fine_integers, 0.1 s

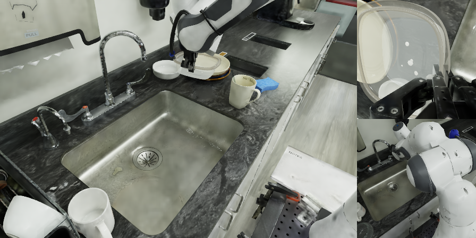R 624 -217 142, 10 -38 -92, -24 89 -39, 8. Camera 205 449 542, 44 -63 -64, -80 -60 5
62372,-21689,14187,-4042,30002,-6117,765

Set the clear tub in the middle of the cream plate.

64542,-26644,13539,-4677,29609,-6760,0
